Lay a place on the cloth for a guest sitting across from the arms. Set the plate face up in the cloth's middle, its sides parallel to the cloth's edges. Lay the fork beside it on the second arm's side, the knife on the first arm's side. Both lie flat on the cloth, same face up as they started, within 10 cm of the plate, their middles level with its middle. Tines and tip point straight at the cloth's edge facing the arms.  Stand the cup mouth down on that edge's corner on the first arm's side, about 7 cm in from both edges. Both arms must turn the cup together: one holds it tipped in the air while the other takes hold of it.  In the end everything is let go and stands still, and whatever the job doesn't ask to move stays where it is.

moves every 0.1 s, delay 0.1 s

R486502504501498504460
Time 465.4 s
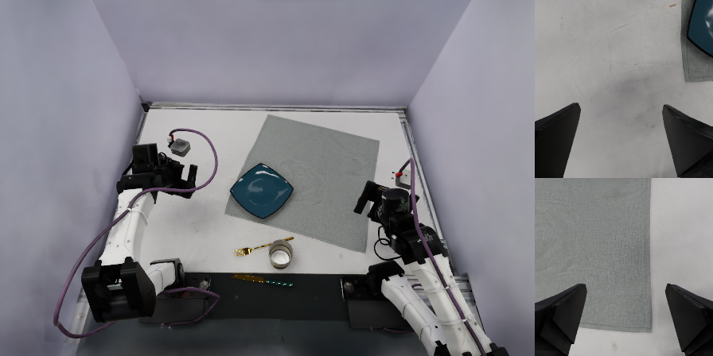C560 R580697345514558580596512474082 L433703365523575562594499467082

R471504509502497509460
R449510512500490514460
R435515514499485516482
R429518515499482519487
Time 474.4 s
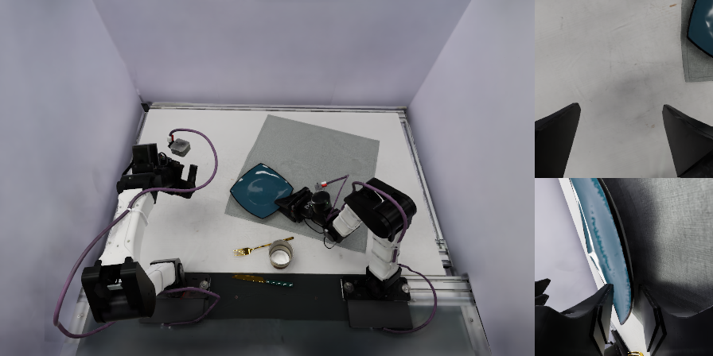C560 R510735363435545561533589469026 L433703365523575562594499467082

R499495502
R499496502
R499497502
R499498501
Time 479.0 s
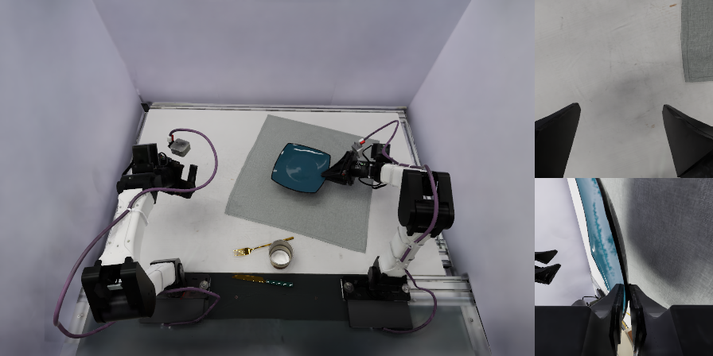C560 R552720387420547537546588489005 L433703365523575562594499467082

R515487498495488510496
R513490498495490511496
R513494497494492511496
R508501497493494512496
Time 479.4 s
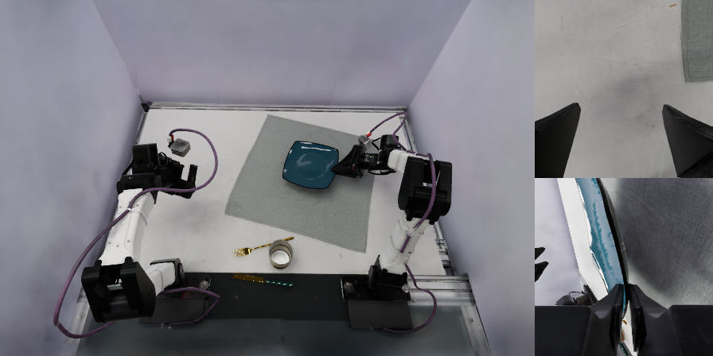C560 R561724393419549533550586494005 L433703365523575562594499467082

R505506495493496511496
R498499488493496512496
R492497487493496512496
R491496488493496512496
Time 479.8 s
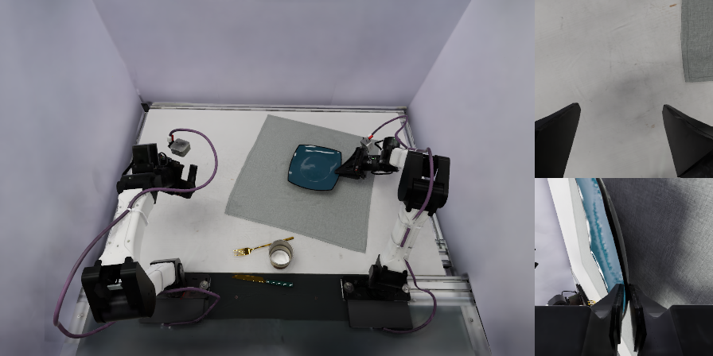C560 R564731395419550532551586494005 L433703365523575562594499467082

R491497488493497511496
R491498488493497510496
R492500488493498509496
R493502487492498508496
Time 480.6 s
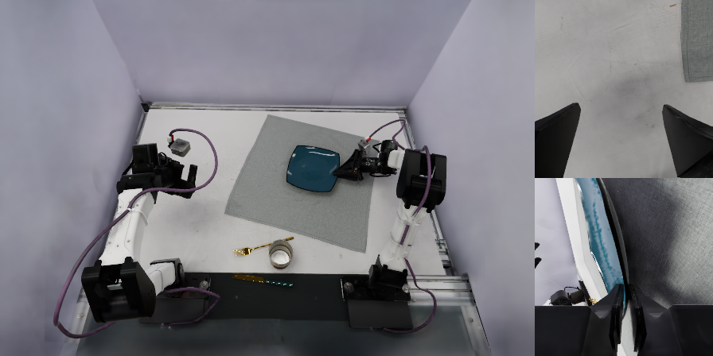C560 R563733395416544531545589496005 L433703365523575562594499467082

R495508484489499504496
R495507484489499504496
R496506484489499503496
R496506484489500503496
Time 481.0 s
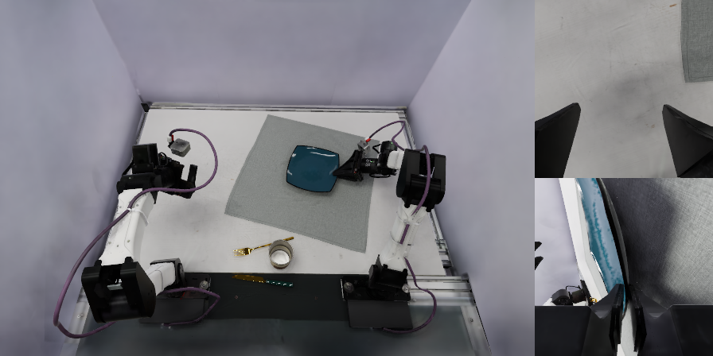C560 R563734395415543531544590497005 L433703365523575562594499467082

R496506484489500503496
R496506484489500503496
R496506484489500502496
R497505485489500502496
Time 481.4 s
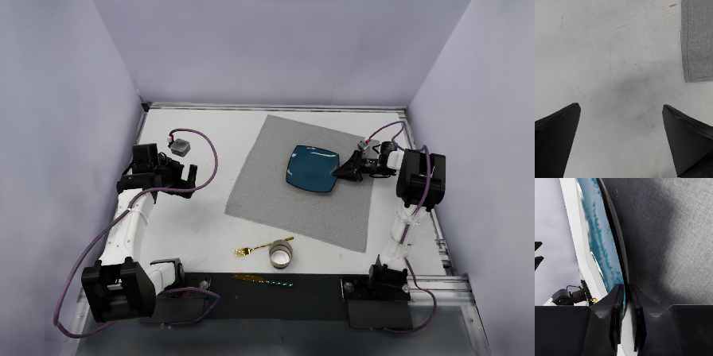C560 R563734395415542531543590496005 L433703365523575562594499467082

R497504486490500501496
R498504489492500501496
R499502492494500500496
R500501495497500499496
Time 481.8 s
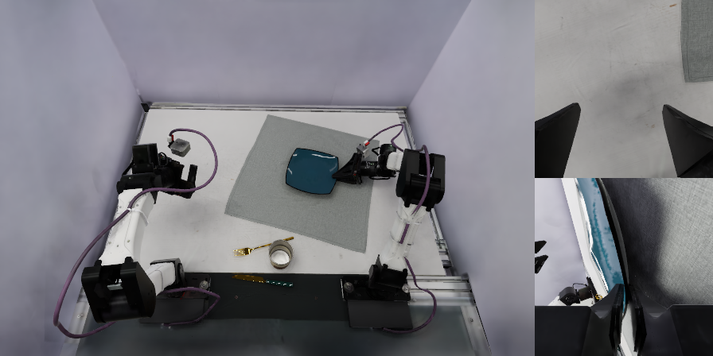C560 R562735392414542528541591490005 L433703365523575562594499467082

R500501497
hold
hold
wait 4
R501498501 L506503492497496500460
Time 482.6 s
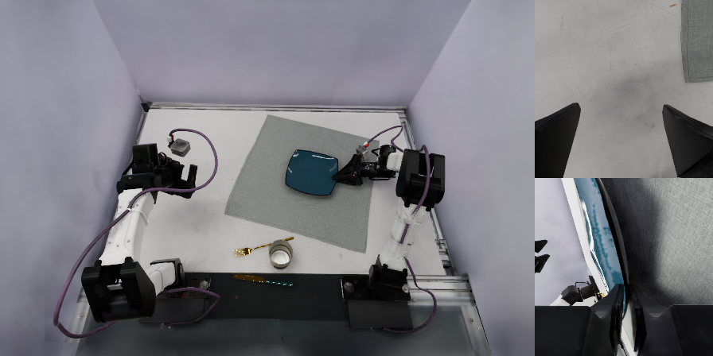C560 R562735391414542527541591488005 L433703365523575562594499467082

R501495501 L513506484494491500460
R501496501500500499516 L529508473491491499466
R501497501500500499516 L543509463489491499493
R500496502501500500514 L550512457486492499500
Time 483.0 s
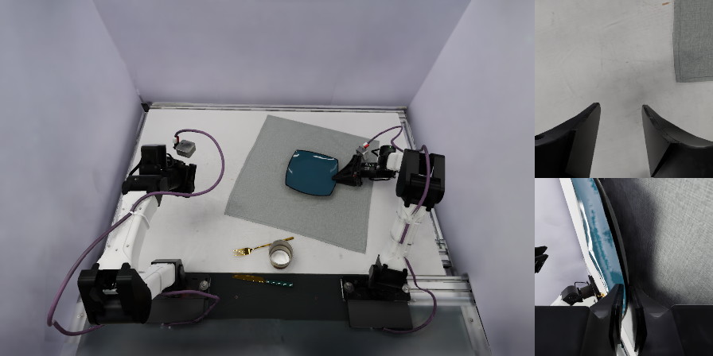C560 R562736390415545526543589486018 L441702361522577560595497469037

R499493504503499501500 L552514455483492499500
R508491498502498501500 L550516455481491500500
R517489492502498501500 L550514457481491500500
R525486491501498502500 L550510460481490501500
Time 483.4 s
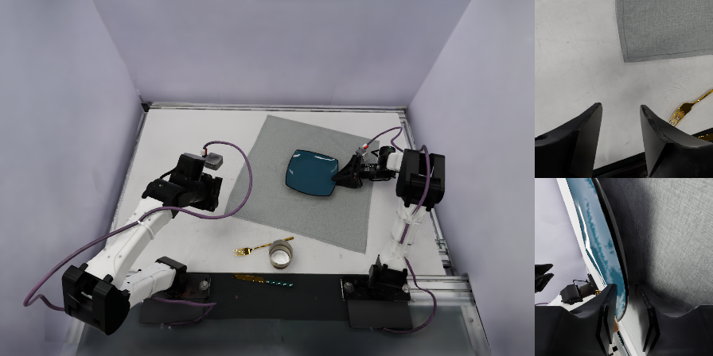C560 R562736388414545524543589486019 L461706347525585546594491466037

R531483494501500502500 L552506463483490501500
R529471503502502503500 L552504464483490501500
R524464507502503503500 L552505463484491502500
R516452524505507502540 L552505463485492503500
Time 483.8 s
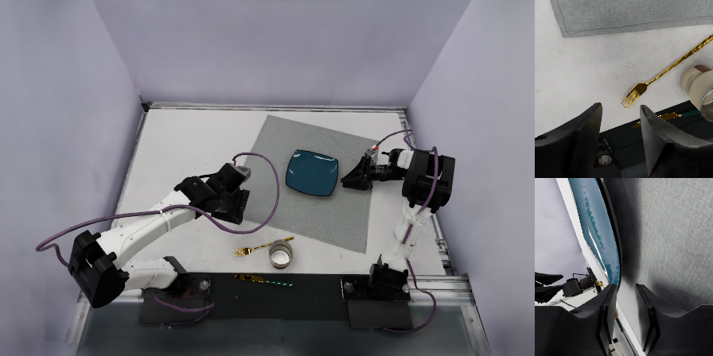C560 R571732386414546524543589483019 L480708335524592530594486469037

R512441542509510500540 L552505463486493503500
R499430557512517502540 L548505466488494503500
R487422567514523504525 L544505469490495503500
R474414557517527511519 L532503475493496503500
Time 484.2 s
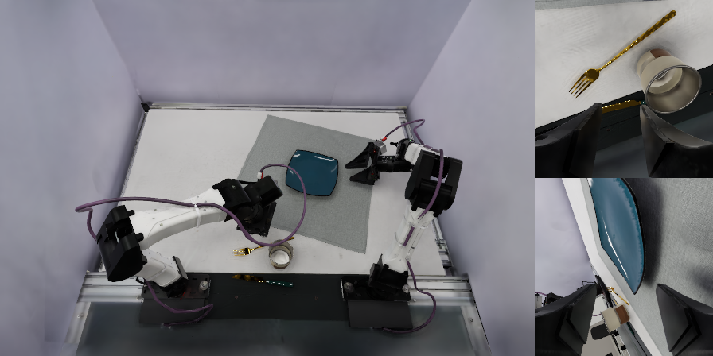C560 R574720395419547536543589482073 L498710324522596519594484471037

R464408546519528517508 L523502480495497502500
R463405519523524523500 L509500488497497502500
R465399500528521527500 L501500493498497502500
R469414472527516528500 L498500496498498502500
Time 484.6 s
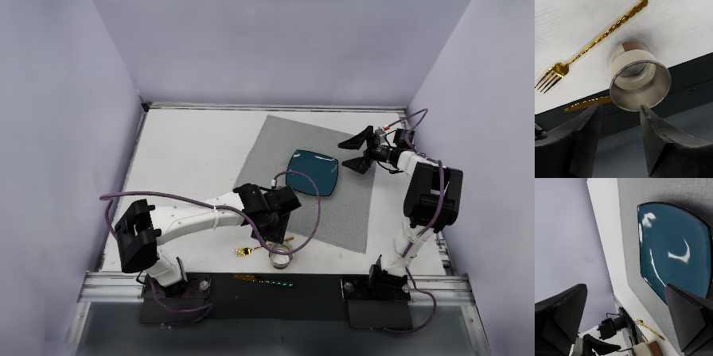C560 R564706400425536556530593481081 L504711320522596517595483473037

R472428450525511529500 L497500497498499502500
R479444445521507525500 L497500497
R485457447518504521500 L497500497
R491461466516502515500 L497500497
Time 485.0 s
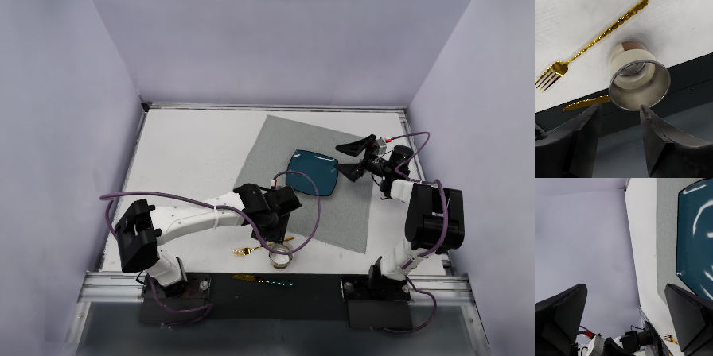C560 R557700385428517567509598485081 L504710320521596516595483473037

R495459489517500509500 L497501498
R498460503516499505500 L498501498
R498468502513498503500
R497474501510498502500
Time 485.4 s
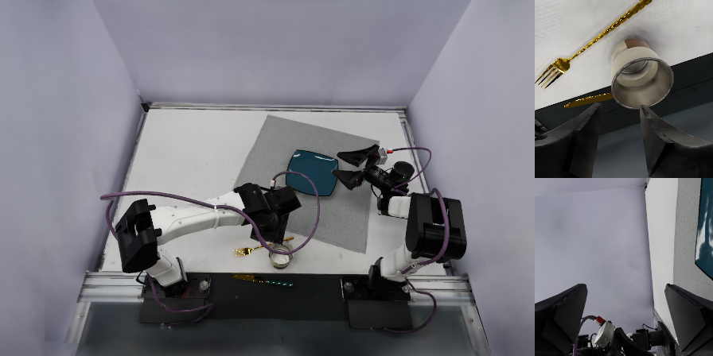C560 R556696382428508569503600491081 L503711320520597516595485474037

R497477501509498501500
R498479501509498501500
R498481501509498500500
R499485501508499500500
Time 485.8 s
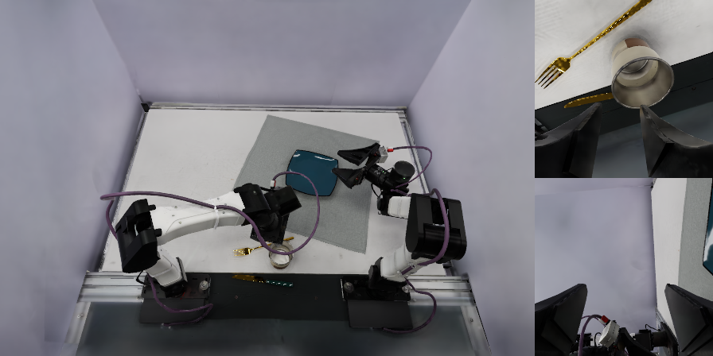C560 R556693382428504569501600495081 L503711319520597516595485474037

R499490501505499499500
R499496500
R500499500
R500502500
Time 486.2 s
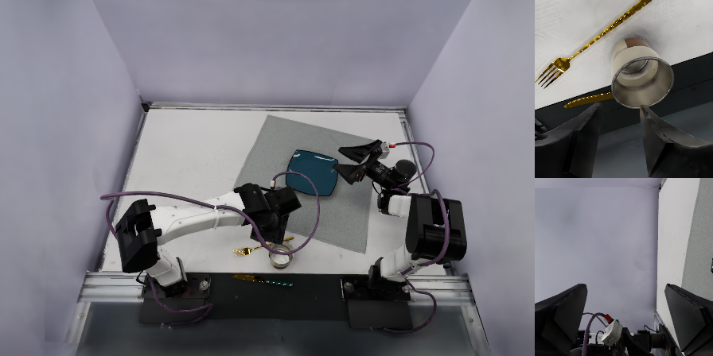C560 R556689383427501568502600500081 L503711319520597516595485474037

R500504499
R500504500
R500504500
R500504500
R500504500
R500503500
R500503500
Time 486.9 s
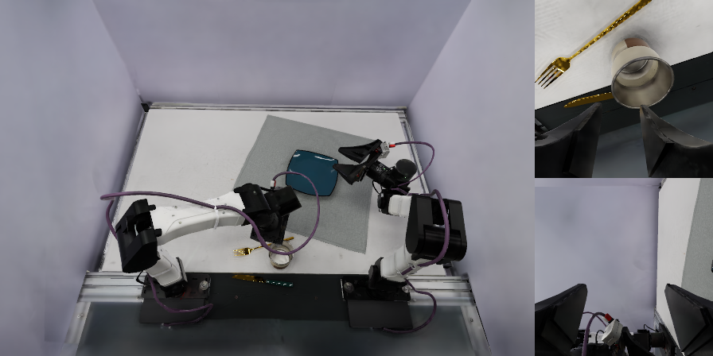C560 R556690382427502568502600500081 L503711319520597516595485474037

R501502500
hold
hold
L500506500500500502500
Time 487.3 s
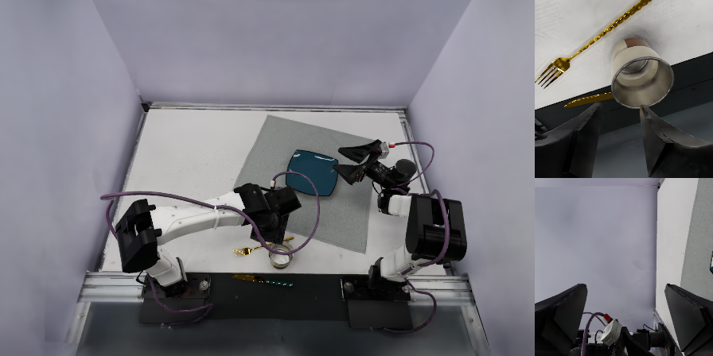C560 R556690382427502568502600499081 L503711319520597516595485474037

L500511500
L498517499499500504500
L496521498498500505500
L495524498497499507500
L496524498497499508500
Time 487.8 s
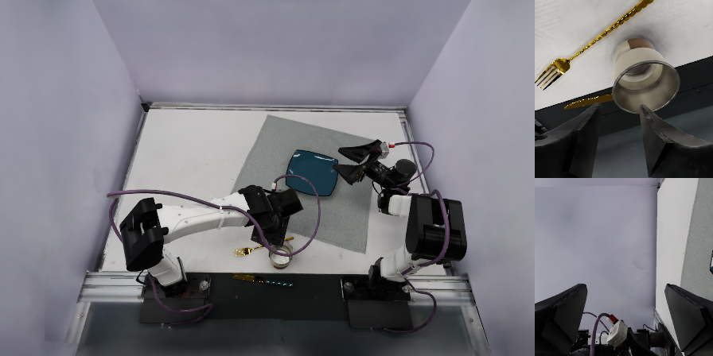C560 R556690382427502568502600499081 L503715319515598513596489474037

L497521499497499507500
L498516499498500506500
L498512500499500504500
L498510500499500503500
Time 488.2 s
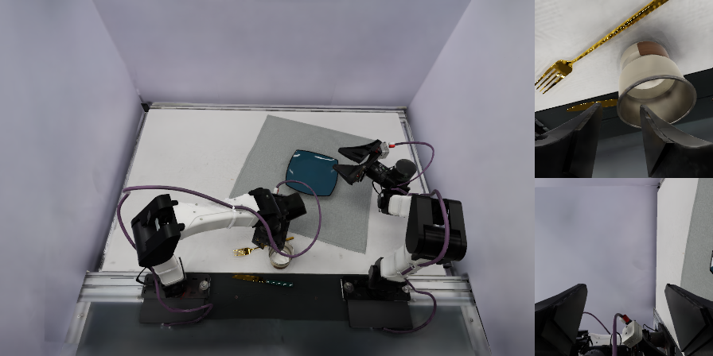C560 R556690382427502568502600499081 L502721318508599510596495474037

L498510500499500503500
L497511500499500504500
L497511499499500504500
L497508500499500503500
